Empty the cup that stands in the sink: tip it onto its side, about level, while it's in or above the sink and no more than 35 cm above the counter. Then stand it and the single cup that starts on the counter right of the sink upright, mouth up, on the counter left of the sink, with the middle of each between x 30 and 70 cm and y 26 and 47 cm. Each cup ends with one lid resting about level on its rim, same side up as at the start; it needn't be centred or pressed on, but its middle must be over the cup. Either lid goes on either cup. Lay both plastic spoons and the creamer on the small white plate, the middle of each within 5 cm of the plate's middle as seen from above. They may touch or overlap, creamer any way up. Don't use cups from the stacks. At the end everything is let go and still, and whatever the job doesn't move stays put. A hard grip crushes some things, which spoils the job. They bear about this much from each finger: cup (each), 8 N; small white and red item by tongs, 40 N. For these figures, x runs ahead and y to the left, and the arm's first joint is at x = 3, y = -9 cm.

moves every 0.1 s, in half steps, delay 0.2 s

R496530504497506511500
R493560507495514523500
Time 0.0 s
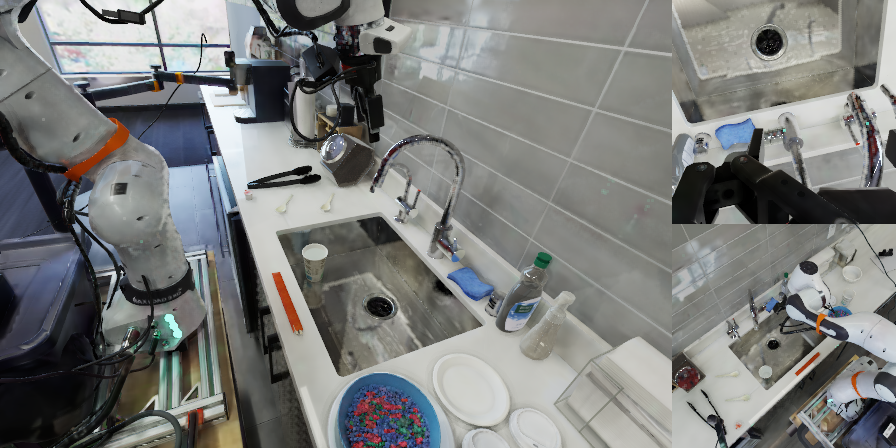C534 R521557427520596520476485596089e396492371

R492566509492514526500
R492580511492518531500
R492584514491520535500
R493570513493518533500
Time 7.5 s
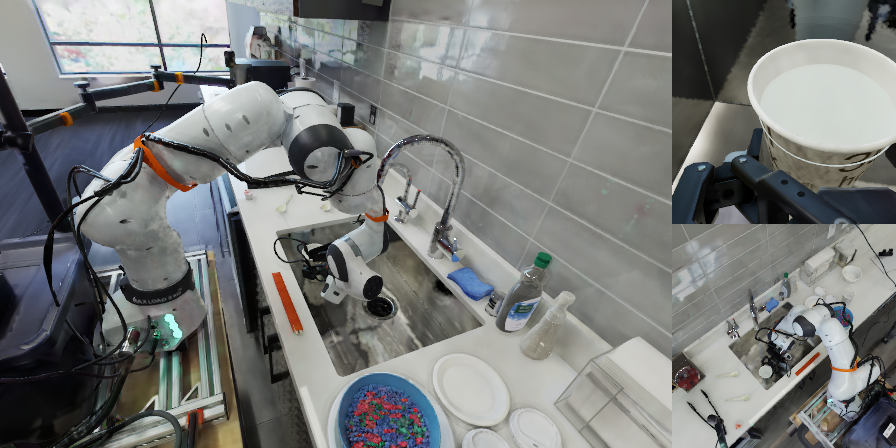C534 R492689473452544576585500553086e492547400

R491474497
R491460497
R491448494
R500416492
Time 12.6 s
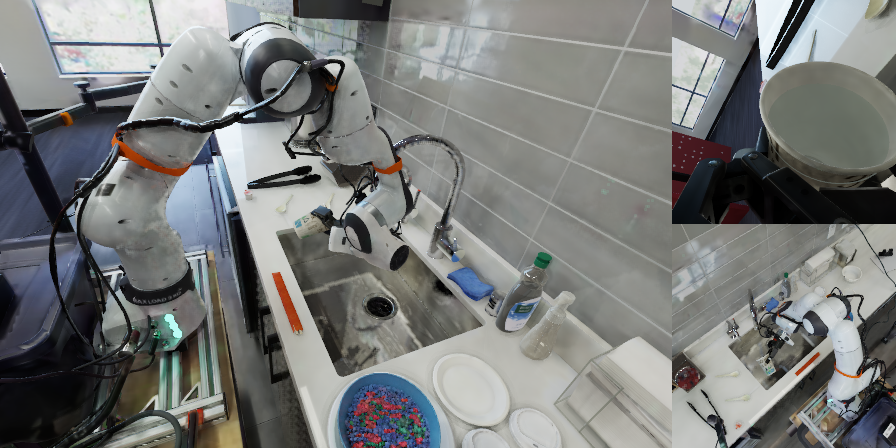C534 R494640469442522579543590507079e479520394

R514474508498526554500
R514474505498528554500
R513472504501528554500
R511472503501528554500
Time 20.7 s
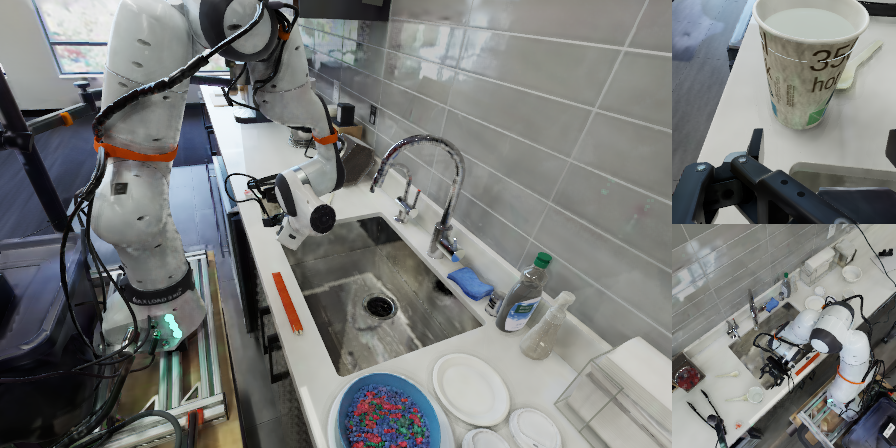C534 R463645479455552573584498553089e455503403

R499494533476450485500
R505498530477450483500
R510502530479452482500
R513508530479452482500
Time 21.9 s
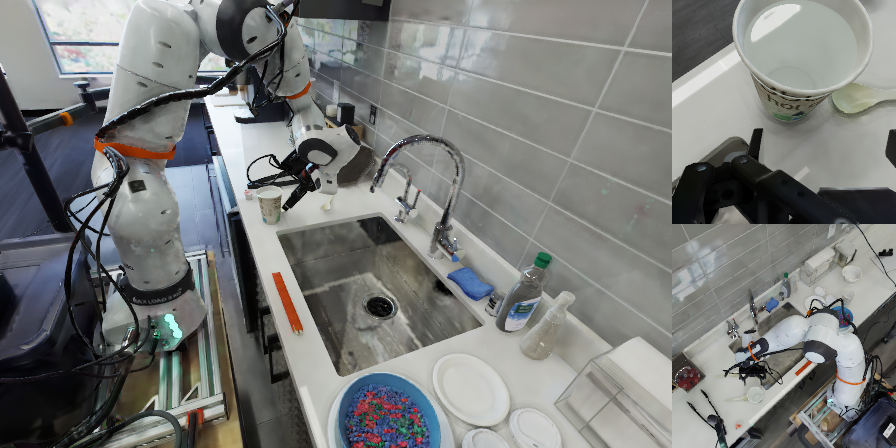C534 R468644496445582518525496597086e453507415

R534500525488450480474
R536500526490450482484
R539500526491450480495
R540498525494448480500
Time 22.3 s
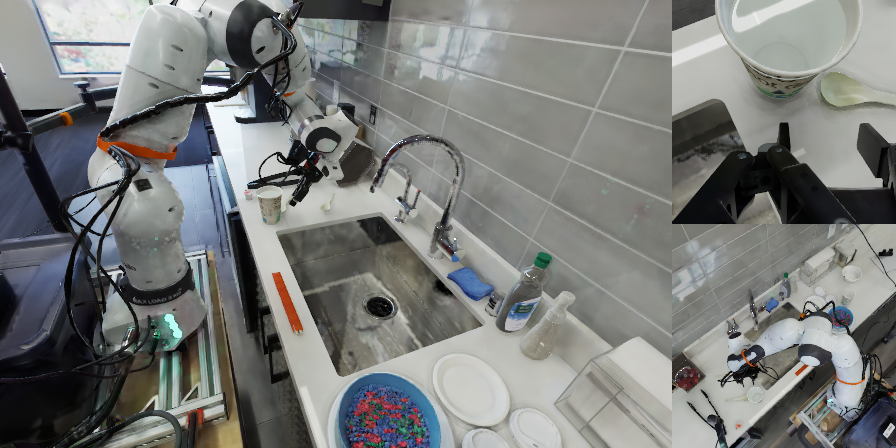C534 R471644501452588503500496600048e453510420

R543498525494448480500
R546496525497446480500
R548496525497446480500
R551494525498446482500
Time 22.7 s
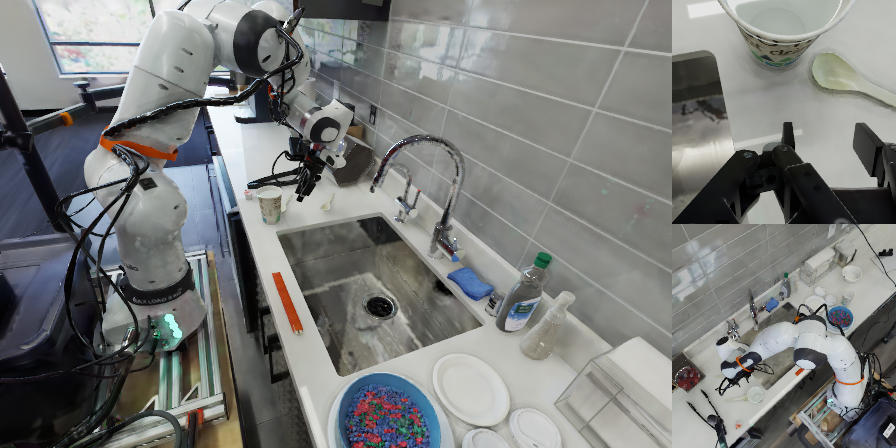C534 R475644508463593494475497597049e453514425

R553494526498446482500
R555492526501446482500
R557492528501446482500
R558490529503446483500
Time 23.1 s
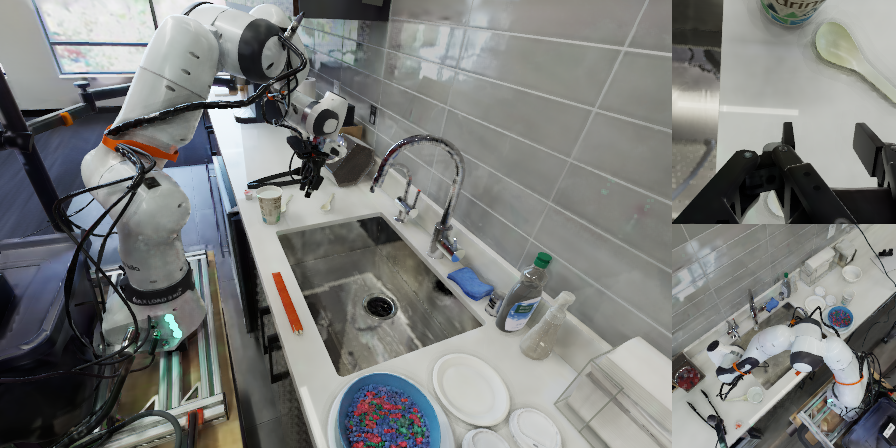C534 R481643514474596489451496587049e453517429

R560490530504446484500
R561490532505446483500
R561492532507446484500
R561492535510446484500
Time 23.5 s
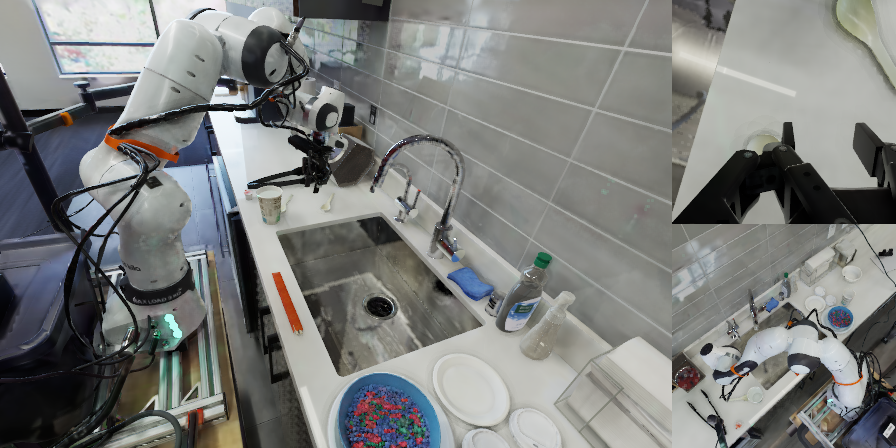C534 R487642520484598489429497571049e453519431

R560492539511446486500
R546494528506462489500
R543494525507464490500
R543494525507466490500
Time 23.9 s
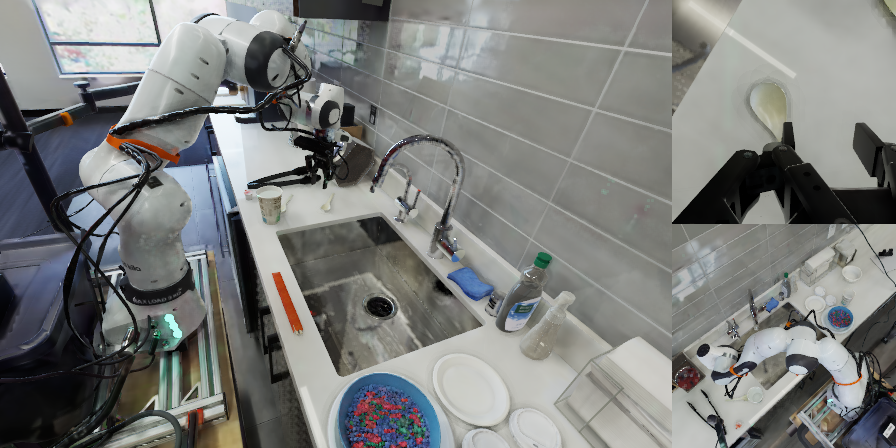C534 R493641525492599492414497551049e454521433

R543494525508466491500
R536494515504476493500
R534494511504480493500
R533494510503480494500
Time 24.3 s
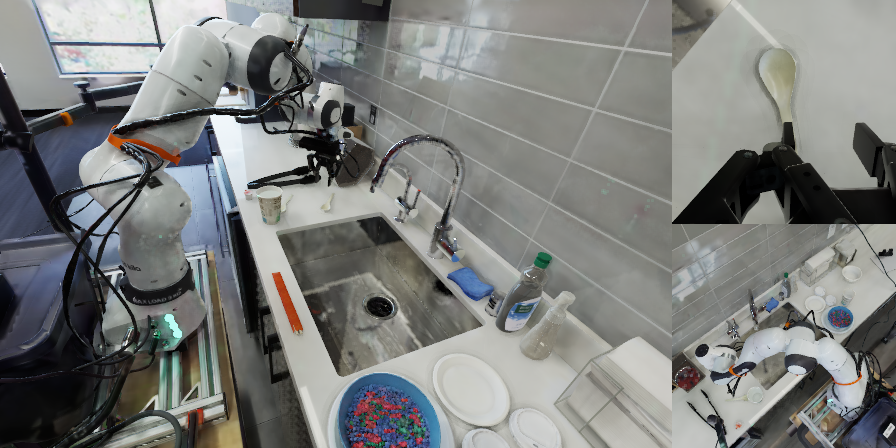C534 R497640529496600496407498538049e455523433

R533494512504480496500
R533492512504480496500
R533494512506480494500
R533494512504482493500
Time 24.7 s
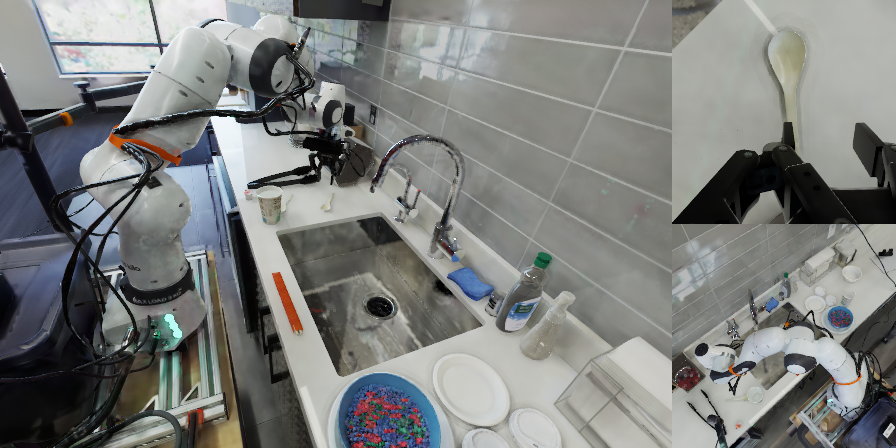C534 R499640531497600498404498530049e456523433

R527496507503486494500
R523496503501492496500
R520496500499494496500
R520494497
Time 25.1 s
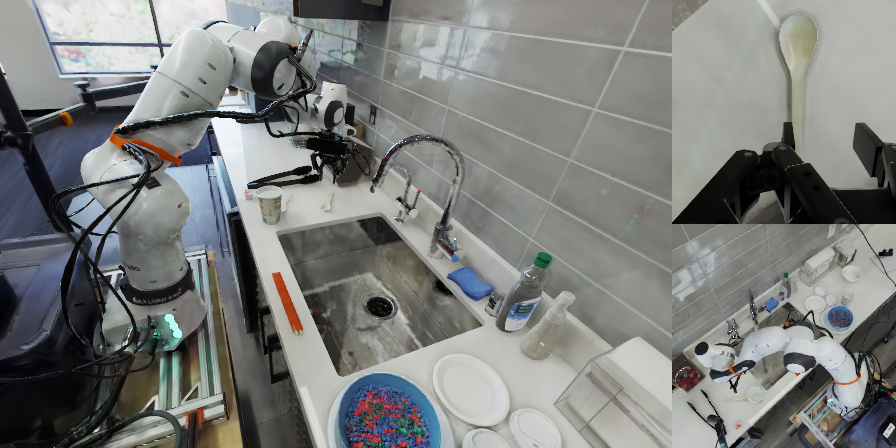C534 R500640533498600500403498523049e457524433

R520494497
R518494496
R516496496
R510498496
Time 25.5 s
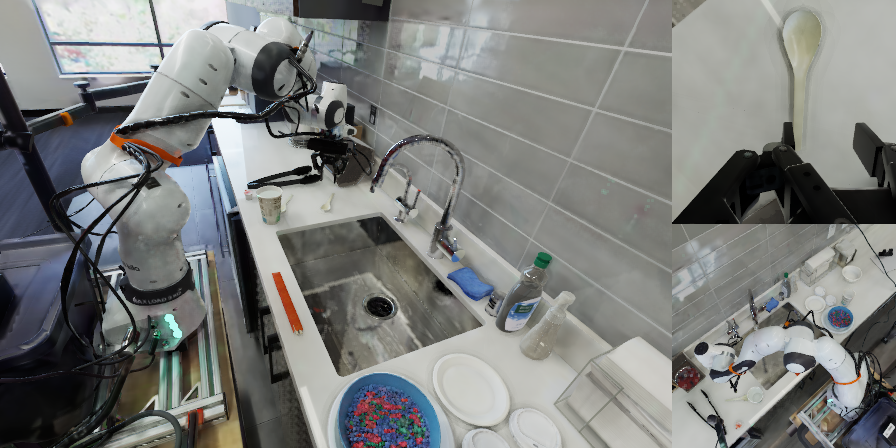C534 R501640533499600501402499522049e457524433

R504498496
R499500496
R497498497
R496498499
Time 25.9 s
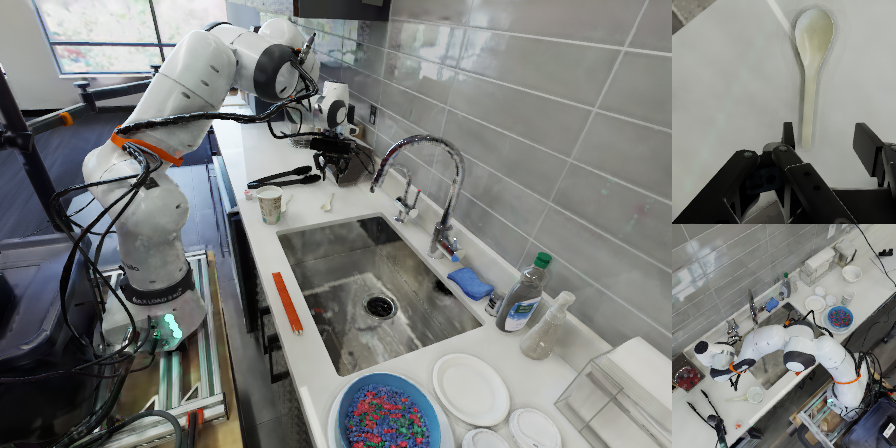C534 R503640533500600500402500521049e458525433

hold
hold
hold
hold
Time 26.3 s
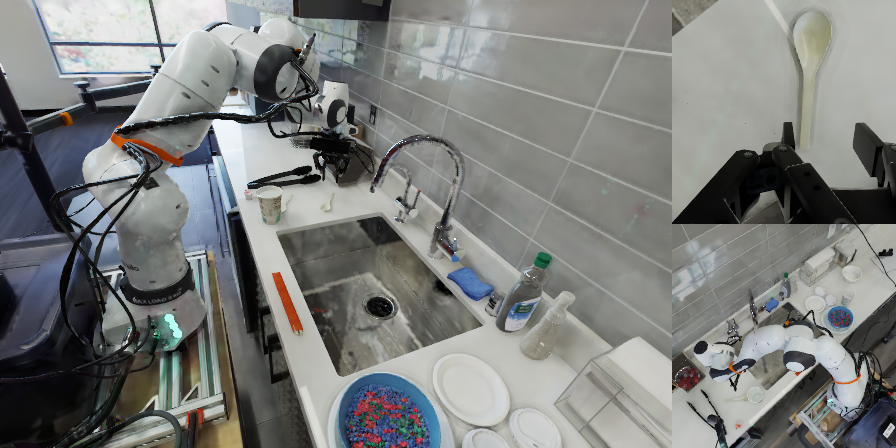C534 R503640533500600499402500521049e458525433

R497524486500504500500
R494546472
R494568472
R498576479
R503570489504504499500
R504560496506504497500
R504548499506502497500
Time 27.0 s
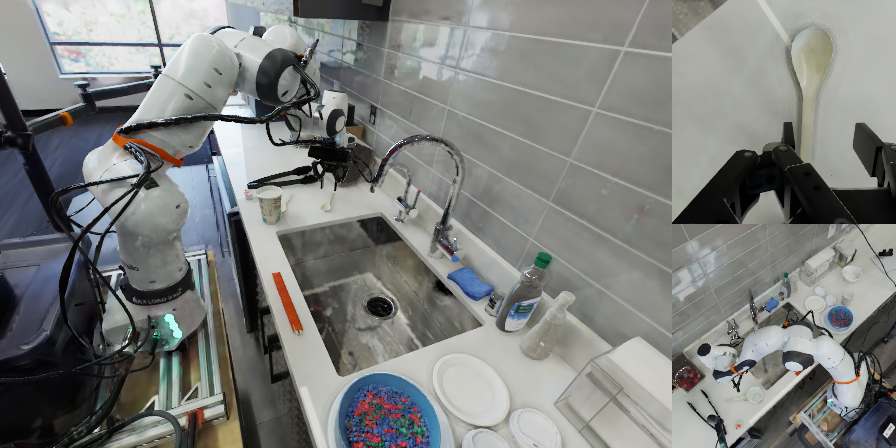C534 R501649529498600498402499522049e459527434

R506538500504502496500
R506528500504502496500
R506522500504502496500
R506520503504502496500
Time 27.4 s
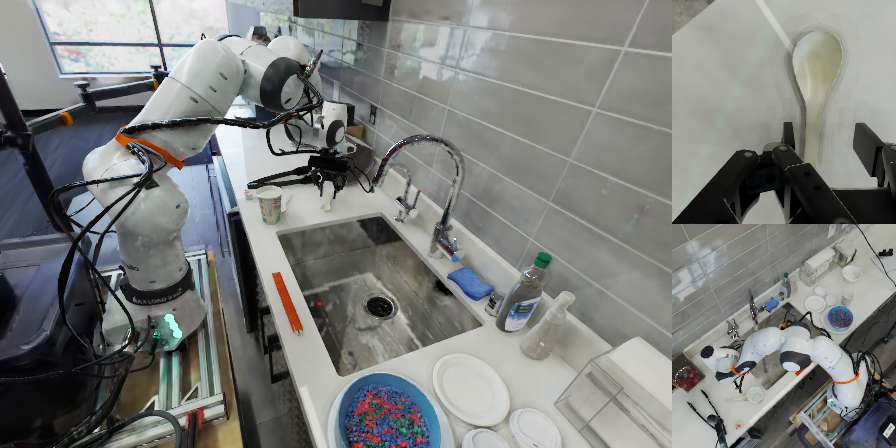C534 R501656529498600498403498522049e461531435

R506522503504502496500
R506518503504502496500
R507518504504502496500
R507516504504502496500
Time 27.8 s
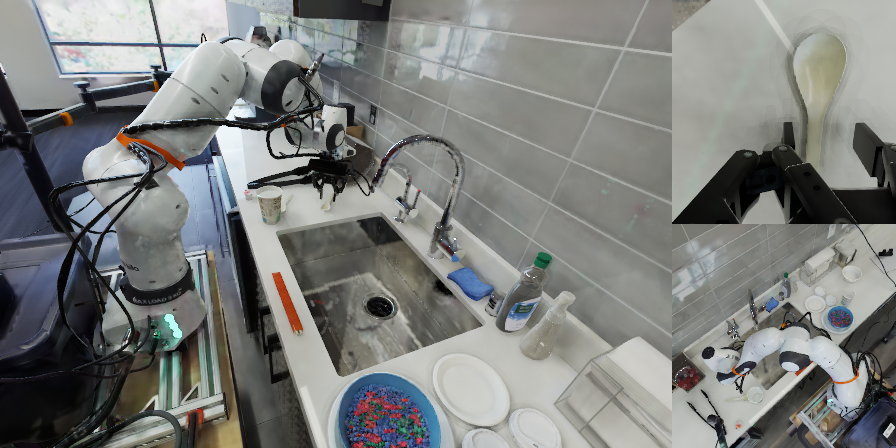C534 R501658529498600498403498523049e461532436

R507512504504502496500
R509510506504502496500
R509506506504502496500
R509504506504502496500
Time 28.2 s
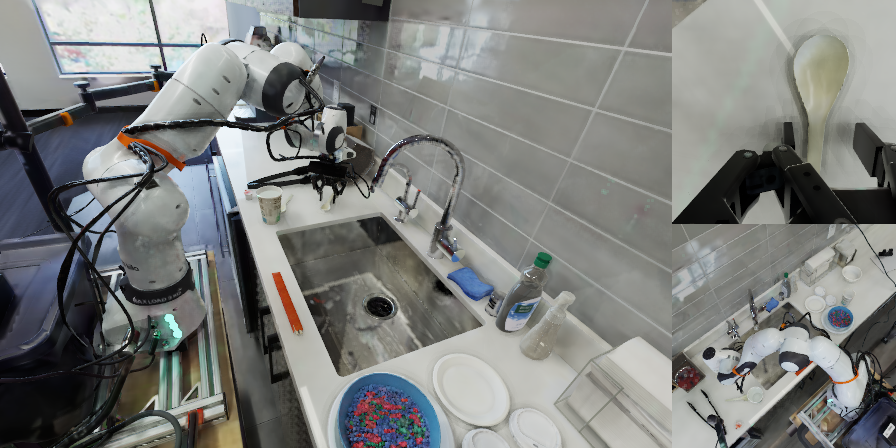C534 R501660528497600498403498523049e461533436

R509504506504502496500
R509504506504502496500
R506504503
hold
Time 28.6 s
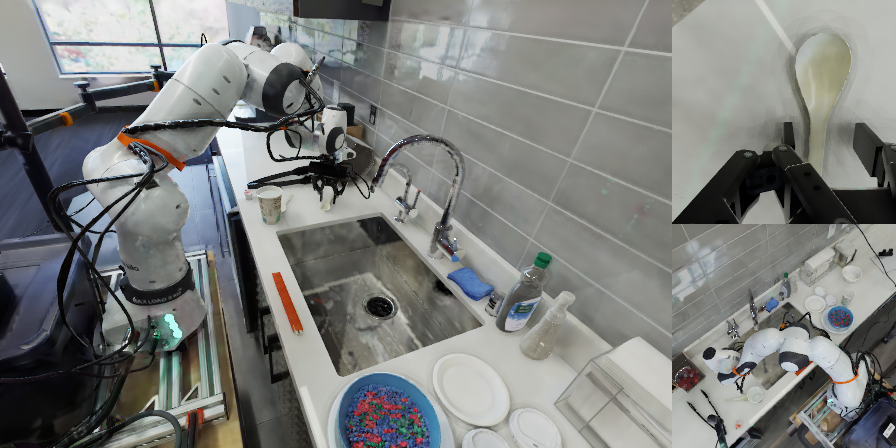C534 R502660529498600499403498523049e461533436

hold
hold
R497498497
R499498496
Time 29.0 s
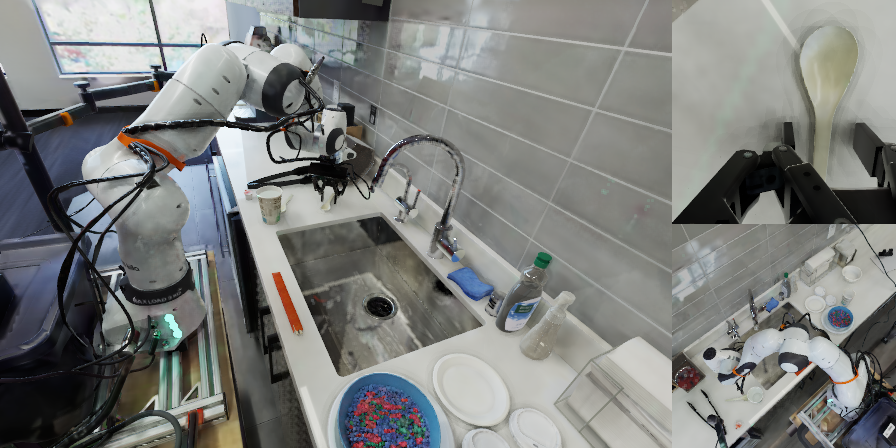C534 R502660529499600500403499523049e461533437

R499498496
R499498496
R500496497
R499496499
R499496499
R499496499500500500460
R499496499500500500460
R499496499500500500460
R499496499500500500466
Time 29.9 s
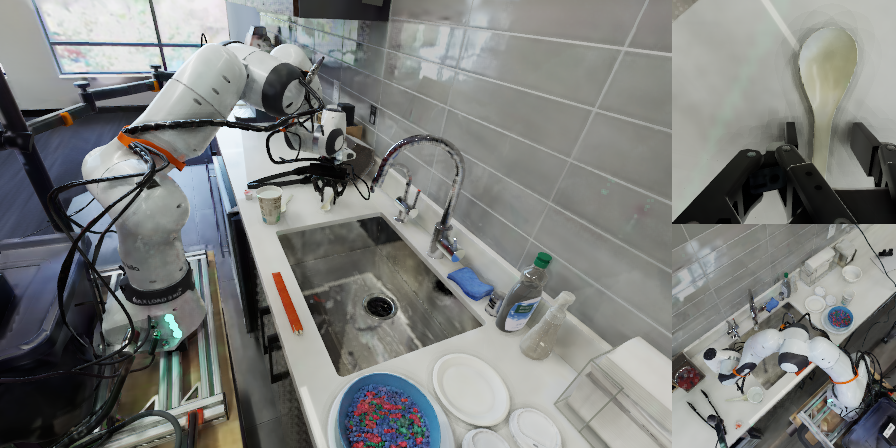C534 R502661529499600500403499523035e461533437

R497498497500500500476
R499498499500500500486
R499498499500500500490
R500498500500500500490
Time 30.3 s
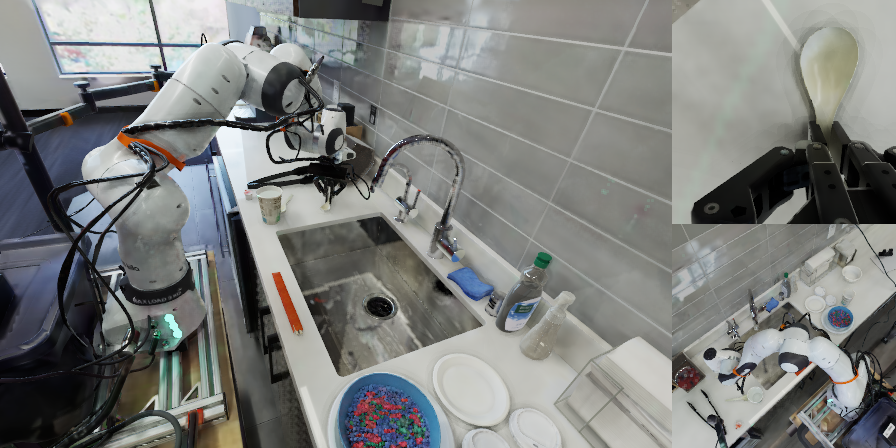C534 R502660529500600500403500523011e461532436

R500498500500500500490
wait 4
R493484493
R486466486
R474446478
R466432469
R457424464
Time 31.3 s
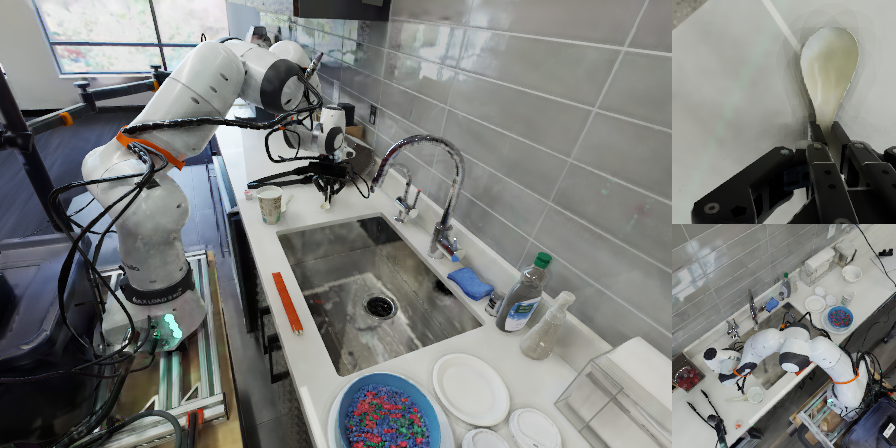C534 R501657528500600500403500523011e460529435

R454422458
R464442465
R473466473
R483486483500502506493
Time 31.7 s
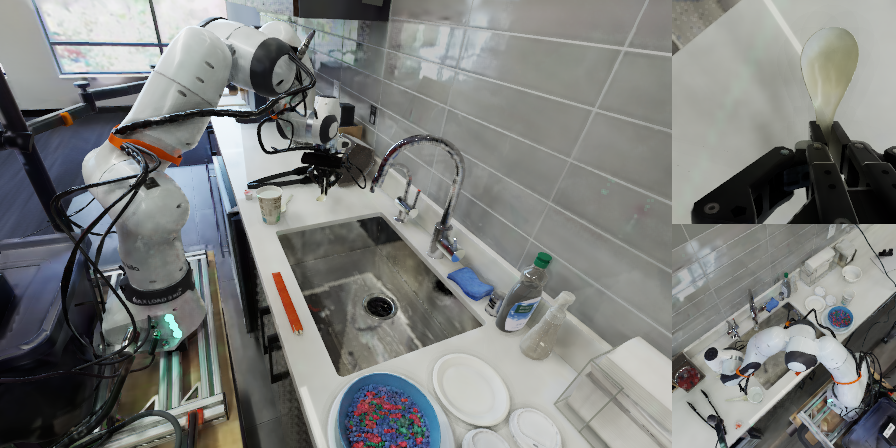C534 R497647524502600500403502523007e456521431

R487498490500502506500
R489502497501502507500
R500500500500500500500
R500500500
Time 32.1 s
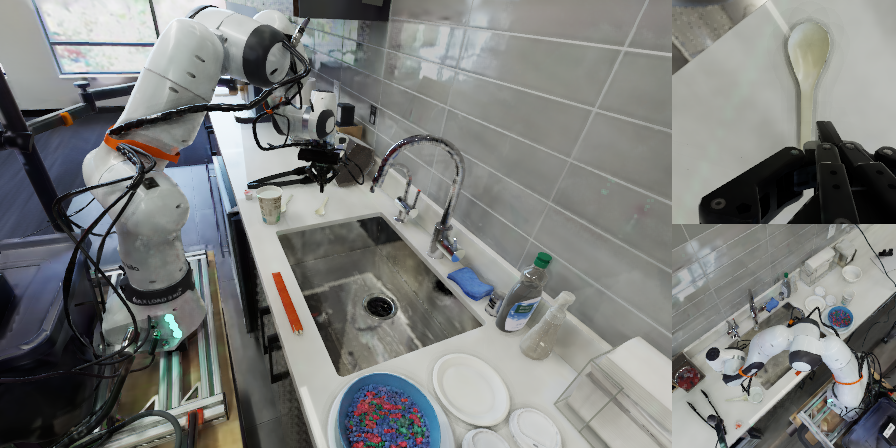C534 R495645522502600499403502523001e454518429

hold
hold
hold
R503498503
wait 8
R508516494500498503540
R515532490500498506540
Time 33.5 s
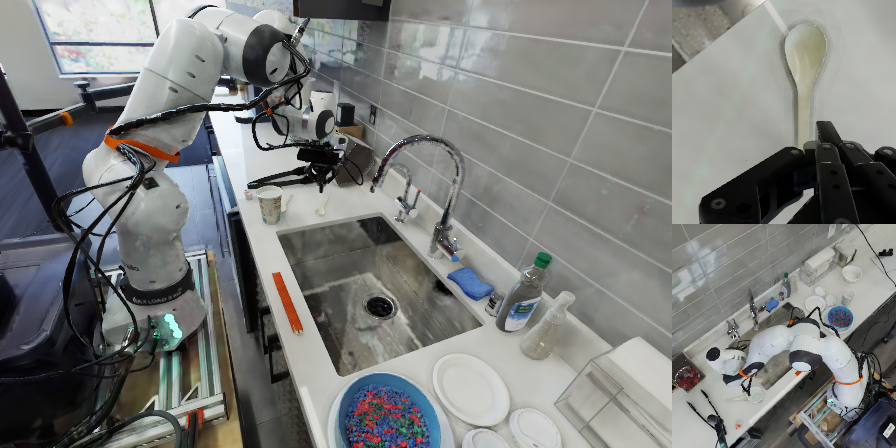C534 R495645522502600499403502523001e455518429

R514548491500498506540
R510560498501498504534
R506554506503498506525
R503552508501498504515
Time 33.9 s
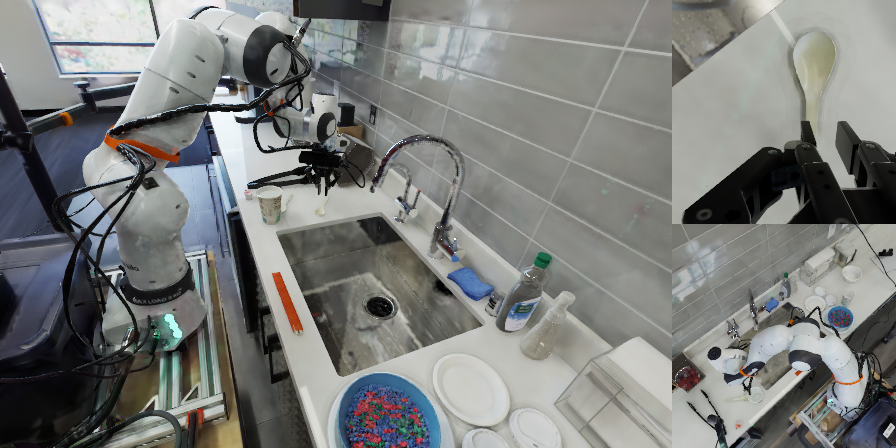C534 R497648520502600499403502523033e455519429

R502546510501498504506
R504542510
R506534511
R507532513
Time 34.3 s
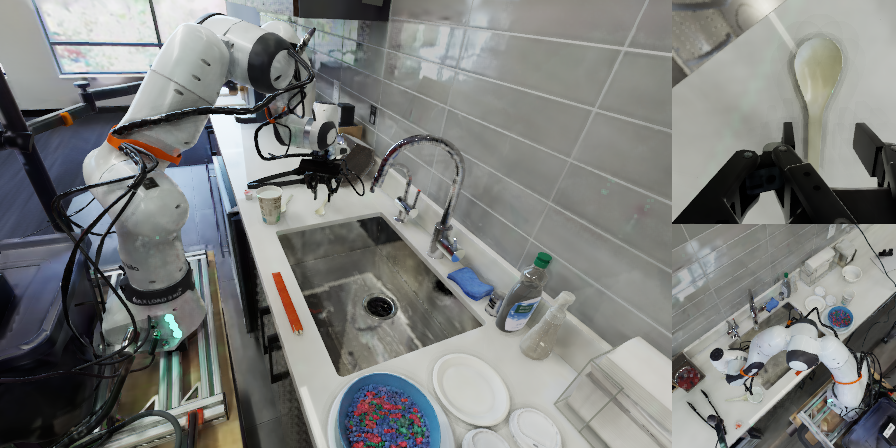C534 R496654519501600499403501523049e457521430

R507532513
R507532513
R507532515
R507532515
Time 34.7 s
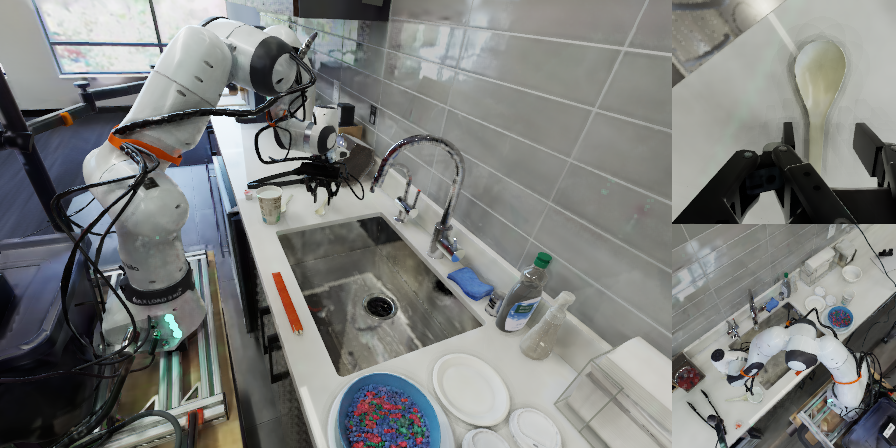C534 R496657519500600499403501523049e458522431

R507526515
R507522515
R509518517
R509516517
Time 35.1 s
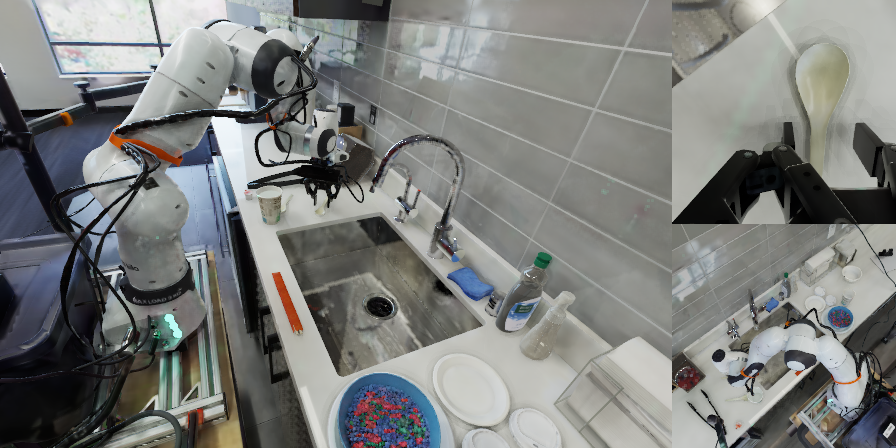C534 R496659519500600499403500522049e458523431

R509514517
R509514517
R506514514
R504512510
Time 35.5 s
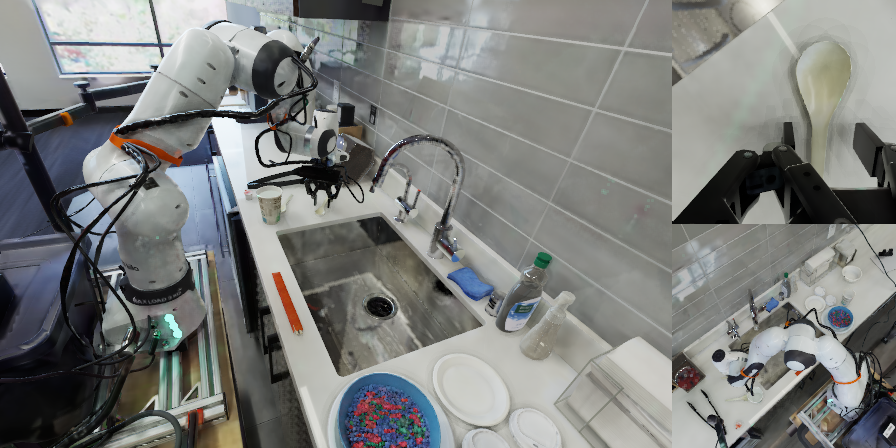C534 R496659519500600499403500522049e458524432

R501506507
hold
hold
R497496497
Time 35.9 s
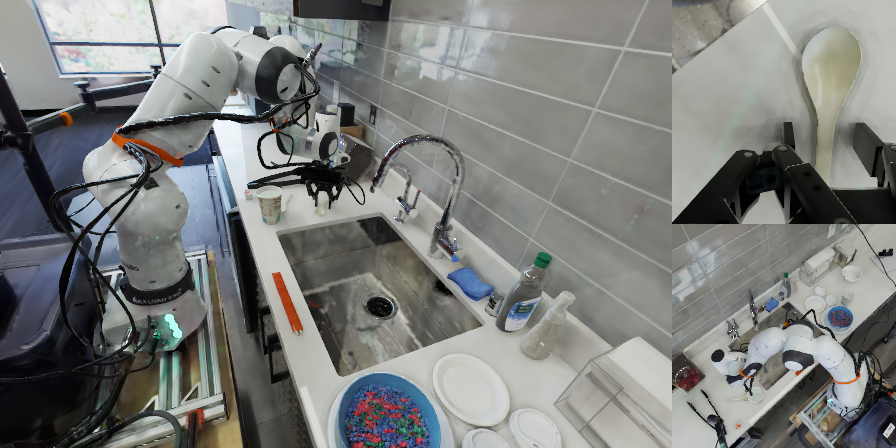C534 R497661521500600500402500522049e459526433

R497498494
R497498494
R497498494
R497498494
R497498494
R497498494
R497496497
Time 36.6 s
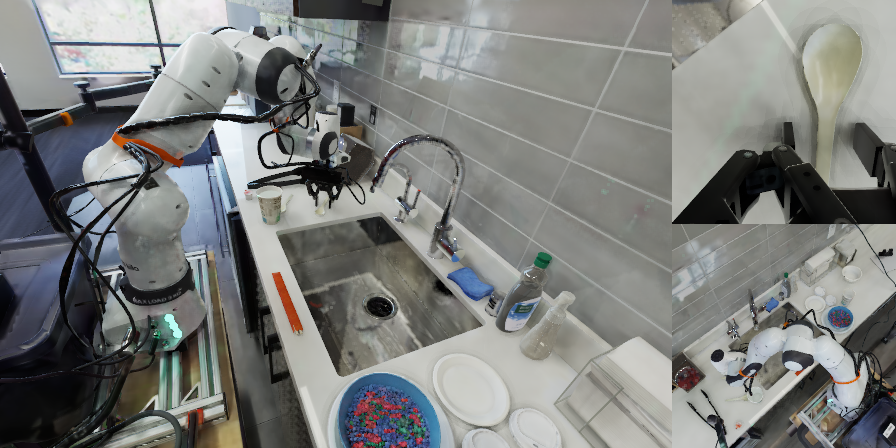C534 R497661521500600500402500522049e459526433

R497496497
R497496497
R499496499
R500496497
R500496497500500500460
R500496497500500500460
R500498497500500500460
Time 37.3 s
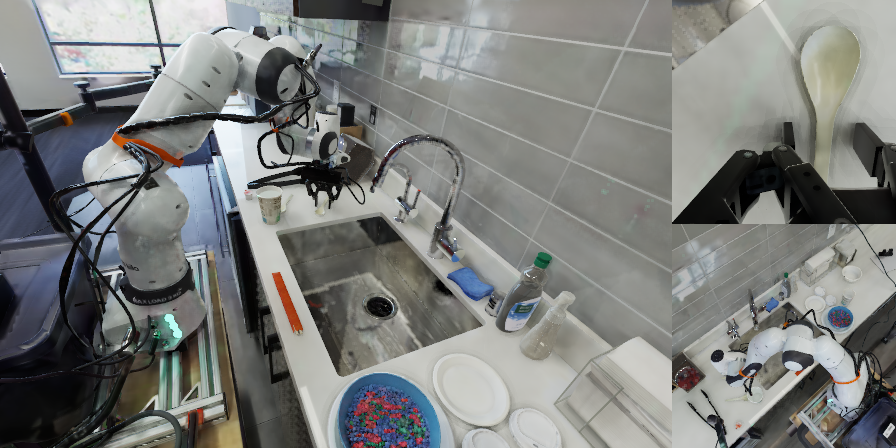C534 R497661521500600499402500522045e459526433

R497500497500500500466
R499500496500500500476
R499502496500500500487
R500502497500500500490
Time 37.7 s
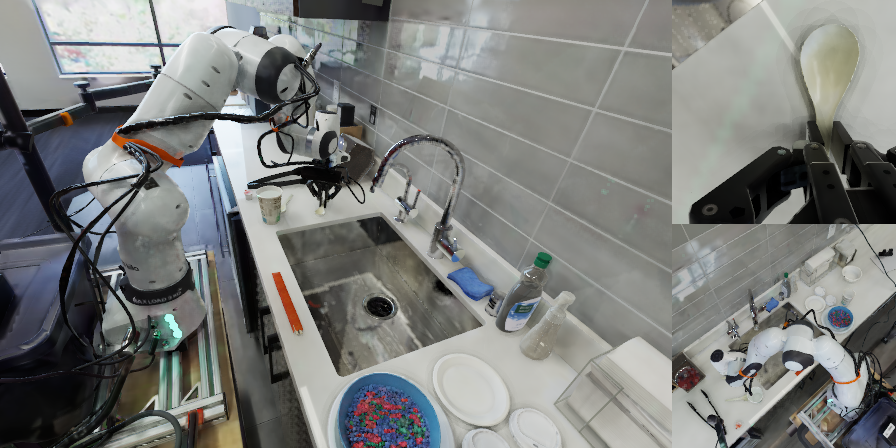C534 R497660521500600500402500522011e459526433

R500502497500500500490
R500502497500500500490
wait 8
R491484497
R483468495
R474446492
R469426492
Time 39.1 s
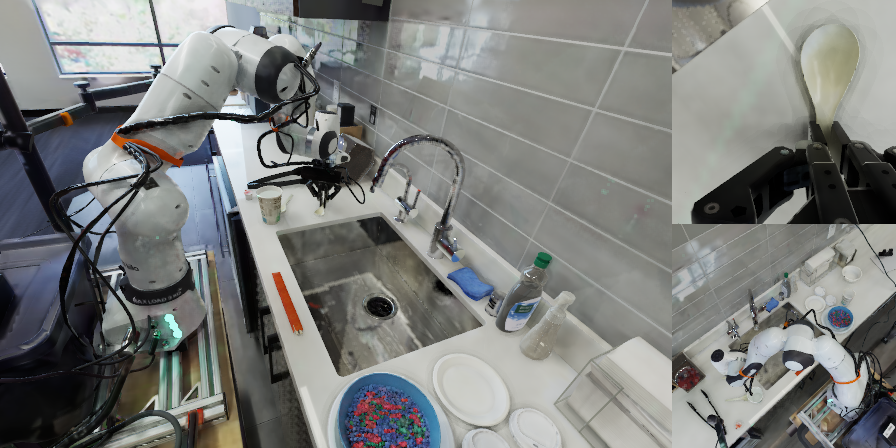C534 R496660520500600499402500521011e459525432

R463414489
R462408485
R469430486
R477454489500506503490
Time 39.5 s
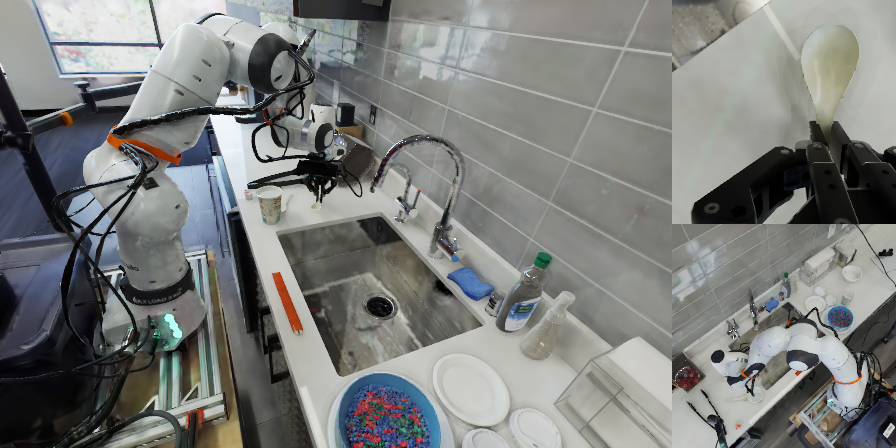C534 R492651519501600500402501519011e456519429

R486474495500506503490
R490488499501508504490
R493492501501508504490
R493490504501508504490
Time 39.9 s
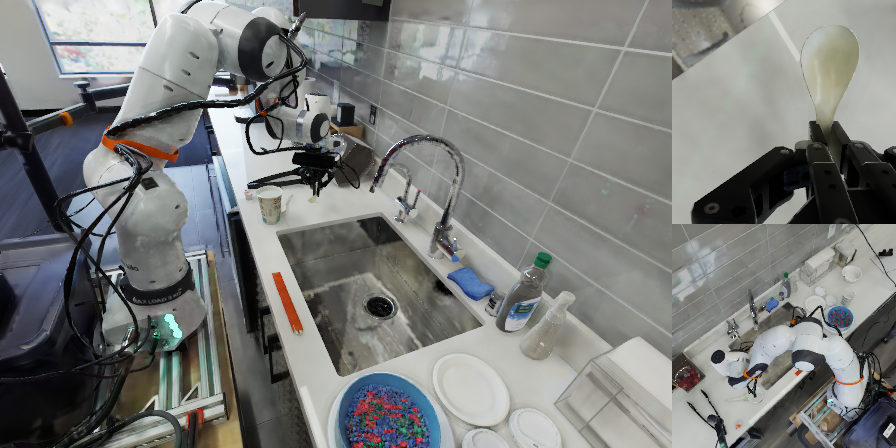C534 R490647517502600499402502518011e453515427

R496488507501506504490
R496490507
R499492504
R500496503
